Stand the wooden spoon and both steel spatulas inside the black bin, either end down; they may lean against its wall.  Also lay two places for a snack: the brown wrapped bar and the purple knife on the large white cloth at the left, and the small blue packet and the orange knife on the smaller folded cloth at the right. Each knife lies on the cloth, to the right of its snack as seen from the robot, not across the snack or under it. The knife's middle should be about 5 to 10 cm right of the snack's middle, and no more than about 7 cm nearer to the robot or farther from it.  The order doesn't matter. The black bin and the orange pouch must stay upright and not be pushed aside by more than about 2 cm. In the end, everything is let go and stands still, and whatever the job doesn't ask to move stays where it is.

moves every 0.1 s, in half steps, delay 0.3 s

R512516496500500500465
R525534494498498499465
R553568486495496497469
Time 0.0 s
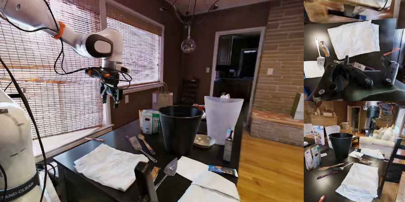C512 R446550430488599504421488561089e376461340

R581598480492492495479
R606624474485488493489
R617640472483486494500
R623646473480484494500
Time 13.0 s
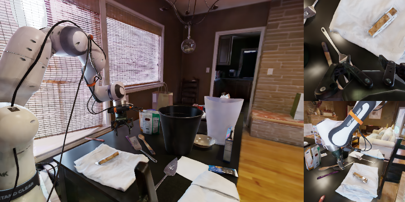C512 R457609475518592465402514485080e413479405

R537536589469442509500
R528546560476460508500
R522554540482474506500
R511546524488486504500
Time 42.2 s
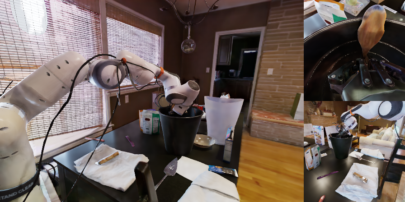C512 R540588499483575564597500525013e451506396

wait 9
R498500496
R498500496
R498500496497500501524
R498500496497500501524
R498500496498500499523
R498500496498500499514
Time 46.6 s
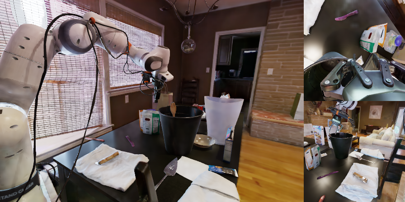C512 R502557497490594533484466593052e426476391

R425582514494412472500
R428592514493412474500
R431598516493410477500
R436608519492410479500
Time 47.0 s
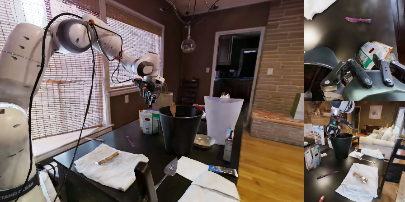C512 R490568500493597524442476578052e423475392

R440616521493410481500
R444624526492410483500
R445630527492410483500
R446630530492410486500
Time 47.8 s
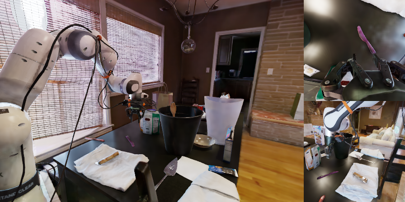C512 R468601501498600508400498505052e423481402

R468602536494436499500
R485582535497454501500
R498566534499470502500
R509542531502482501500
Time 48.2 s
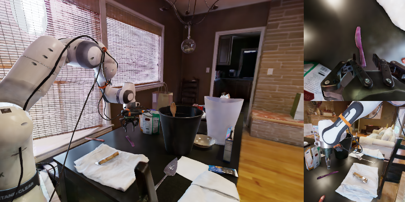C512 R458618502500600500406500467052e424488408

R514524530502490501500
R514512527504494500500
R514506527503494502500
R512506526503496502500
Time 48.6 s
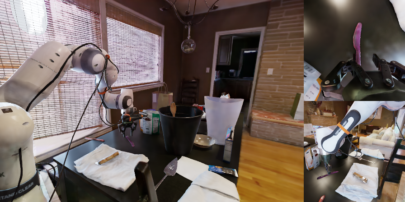C512 R457625503500600498410500457052e425492411

R511506524
R509508520
R506508513
R502506508
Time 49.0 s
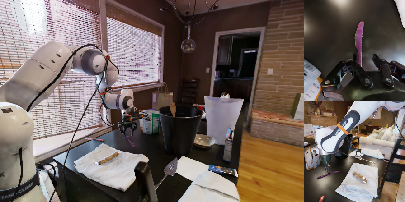C512 R457625504501600499410500456052e426493412

hold
hold
R499496494
R497496493
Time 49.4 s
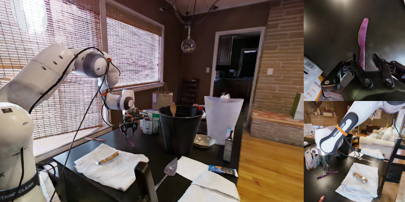C512 R459627507500600501411500455052e427496413

R497496493
R497496493
R498496496
R498496496
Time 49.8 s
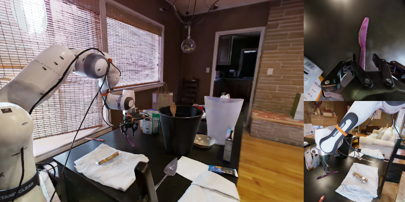C512 R459627507500600501411500455052e427496413

R498496496
R499496497
R499496497
R499496497
R499496497
R498496496
R498498496
R498500496
R498502496
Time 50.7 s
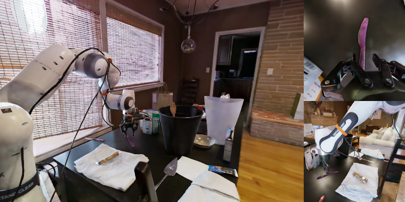C512 R459626507500600500411500455052e427496413

R498502496
hold
hold
hold
hold
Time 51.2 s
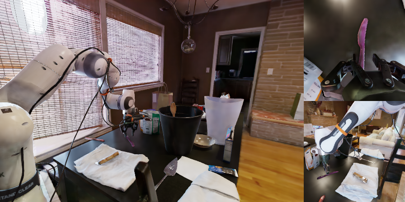C512 R458626506499600500411499455052e427496413

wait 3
R504520500
R508538498
R508550498
R507558504
R504552509
R503542514
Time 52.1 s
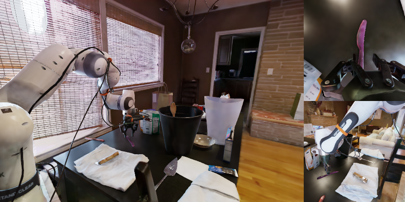C512 R458627505499600499411499455052e427496413

R505530515
R507524516
R508520517
R508518517
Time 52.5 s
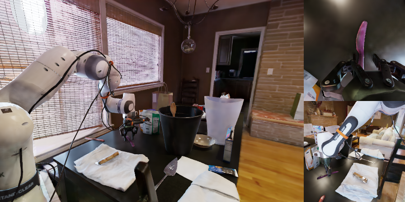C512 R458633503498600499410498456052e428498414

R506518518
R506518518
R506518518
R507516516
R506512513
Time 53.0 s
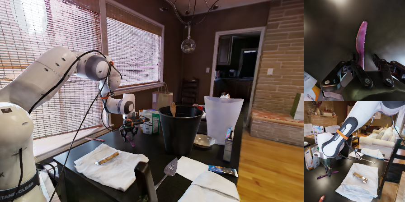C512 R458634504498600499410498456052e428499414

R500500500500500500500
hold
hold
hold
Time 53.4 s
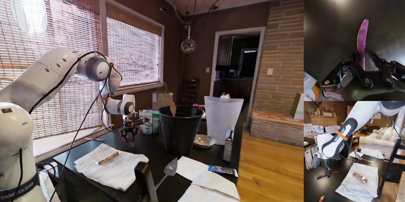C512 R458635504498600500410499456052e429499415

R504496505500498500500
R508492510499498497500
R508492510499498497460
R506494509499498497460
R504498505498498499460
R503500502498498499462
R504500500498498499472
R504500500498498499480
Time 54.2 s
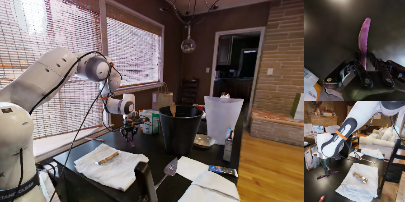C512 R459634506499600501411500455028e428499415

R503500499498500499480
R503500499498500499480
hold
hold
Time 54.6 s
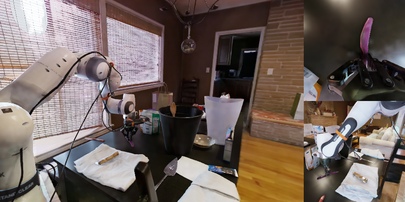C512 R459634506499600501411500455020e428500415

hold
hold
hold
hold
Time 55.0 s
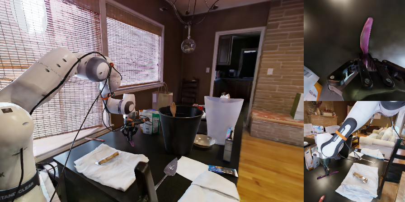C512 R459634506500600501411500455020e428500415

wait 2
R498480496
R499458494
R497424467500516500490
R495392440500528500490
R489386389500550500490
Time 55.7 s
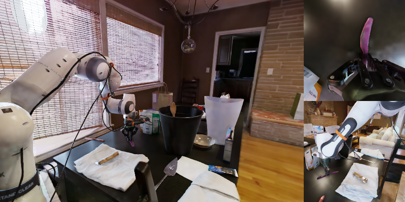C512 R459633506500600500411500455020e428499415

R483394343501566503490
R476414308501578503490
R471428293503582502490
R468444291507586500490
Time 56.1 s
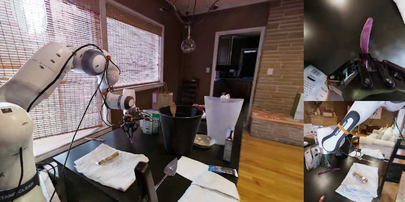C512 R461622498501600499404500472020e425489408

R465452292507588500490
R465462292508590498490
R466468295508590498490
R467482300508588498490
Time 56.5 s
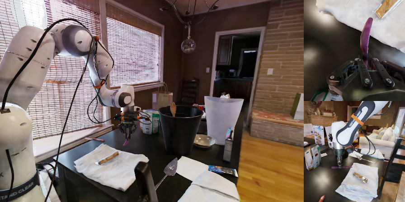C512 R460615475500600497400500508020e419476396

R468494306509586496490
R471530350509568496490
R476560391509550496490
R480570438508532498490
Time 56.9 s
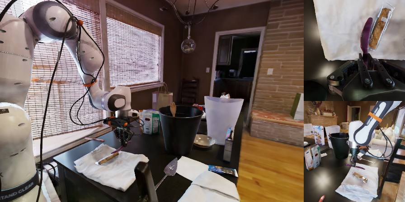C512 R458614443499600496416501554020e412466382

R486572470507520500490
R493560489506512499490
R499548497506508499490
R503530499506506499490
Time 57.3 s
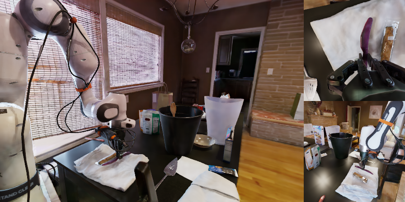C512 R455623429499600498428501569020e412465380

R503514502506504499490
R503506502504504498490
R503504502504504498490
R503504502504504498522
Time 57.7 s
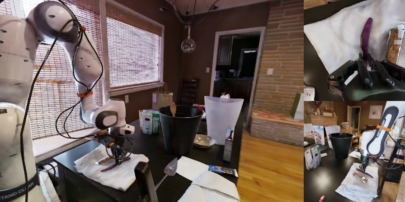C512 R454628429499600499429500570020e415467383

R503504502504504498522
R503504499504504498521
R500502500503504499512
hold
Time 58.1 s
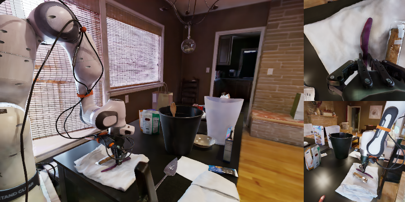C512 R455628429500600499429500570029e416468384

R497496498
R497496498
R497496498
R497496498
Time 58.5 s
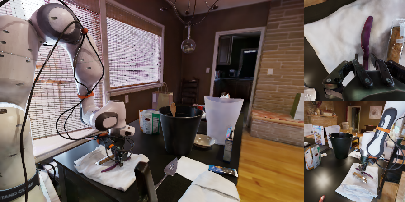C512 R455629429500600500430500572041e416468384

R496496500
R496496500
R497494501
R498494499
R501494498
R501496498
hold
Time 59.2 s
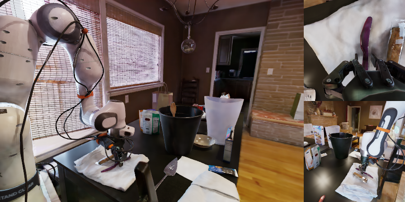C512 R454629429500600500431500572041e416468384

hold
hold
hold
hold
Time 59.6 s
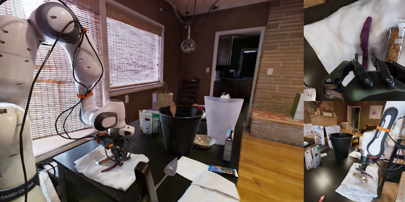C512 R455629429500600501430500572041e416468384

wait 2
R499480502
R496458502
R476430530499512502500
R457410553499522502500
R427420594499538502510
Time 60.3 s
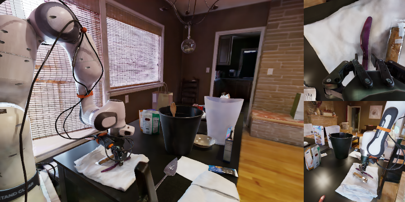C512 R455628430500600501430500572041e414467382

R404438624498550499510
R391462644497556501507
R388482649497560501500
R397496650494560501500
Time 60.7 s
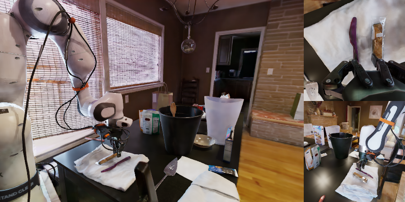C512 R447616440500600502441499581052e407464379

R404506650494562501500
R407516652493562500500
R410524656493562500500
R408530659491562499500
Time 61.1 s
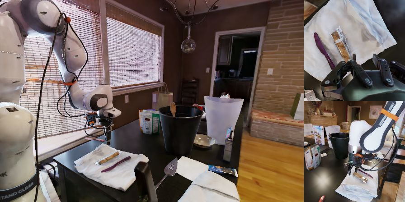C512 R429611462499600503467497594051e402464383

R408534659491562499500
R414548656492560497500
R421560649493556496500
R442576627492548495500
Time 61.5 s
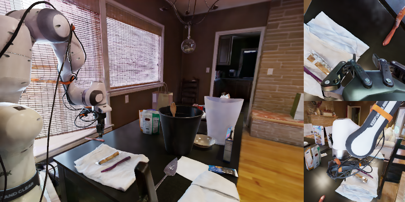C512 R412611483498600503497497600051e399469394

R458588606493540493500
R482586574493528493500
R498580548493518493500
R510560530495510492500
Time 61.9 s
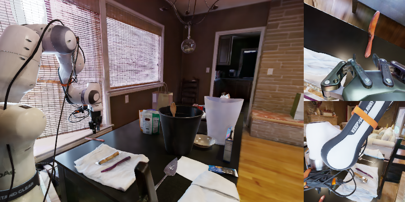C512 R399616502497600503521498598051e397477407

R514540518495508492500
R513526513497504493500
R510518511498504492500
R508518510497502493500
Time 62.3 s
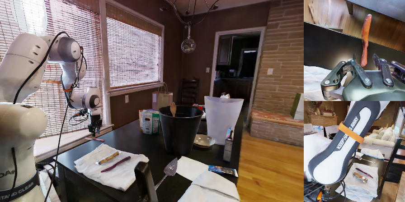C512 R398624506497600501528500596051e396483414

R507518507497502493500
R506518506497502493500
R505514503
R503508502
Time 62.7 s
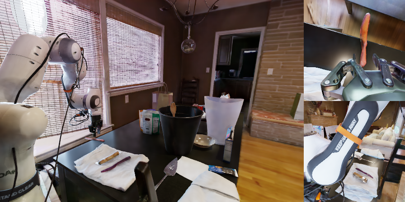C512 R398624507498600501529499596051e396484415

hold
hold
R501496498
R499496497
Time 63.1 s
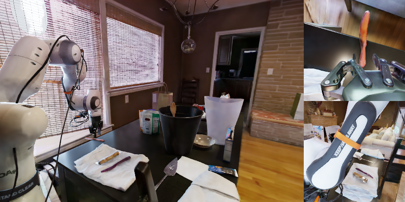C512 R399627508500600500529500596051e395486417

R499498497
R499498497
R499498497
R499498497
R499498497
R499498497
R499498497
R499498497
R499498497
R499498497
R499498497
R499498497
R500516496
R500534496
R500544496
R502552501
R502546508
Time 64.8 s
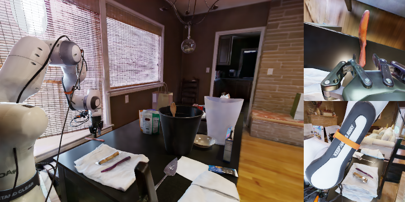C512 R399627508500600500529500596051e395486417

R501538513
R502530515
R503526518
R504520519
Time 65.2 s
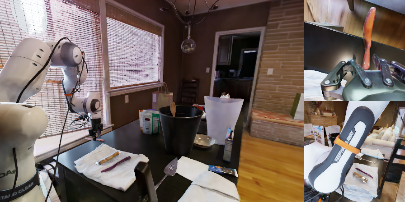C512 R398632505500600498529502596051e395488418

R504518519
R504516519
R504516519
R504516519
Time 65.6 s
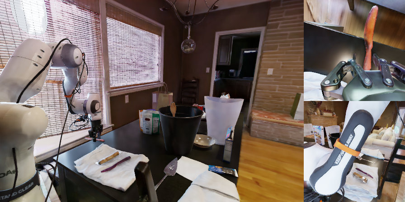C512 R398633505500600498529502596051e395489419

R504514517
R503510514
R502506508
R502506504
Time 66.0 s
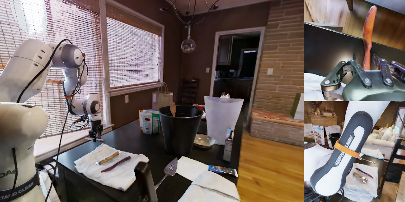C512 R399634506500600499529501596051e395489420

R500506500
R499506497
R499506497
R499498497
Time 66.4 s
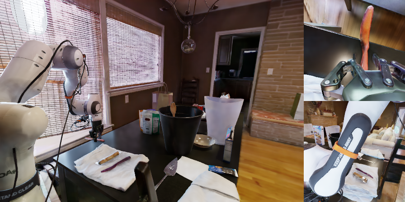C512 R399634508500600500530500596051e395490420

R499492497
R499492497500500500460
R499492497500500500460
R499492494498500499460
R496496491497500501462
R496496488497498501472
